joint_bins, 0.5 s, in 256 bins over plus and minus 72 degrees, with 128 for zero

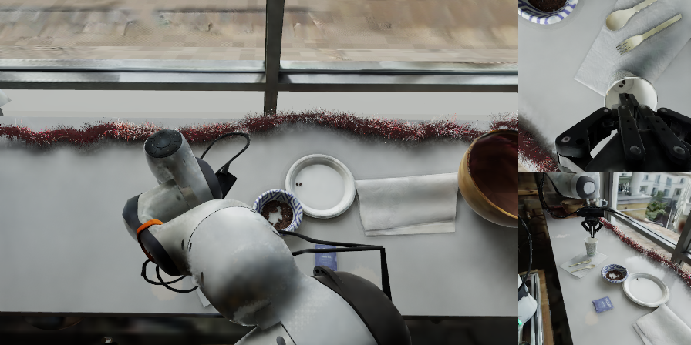R joints 1 -1 29 -137 -1 137 -28, 431 246 157, 2 0 -100, -87 50 -2, 8. Camera 82 81 1039, 46 -1 -89, -2 -100 0

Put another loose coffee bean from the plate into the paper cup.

129 139 127 127 119 139 135 0
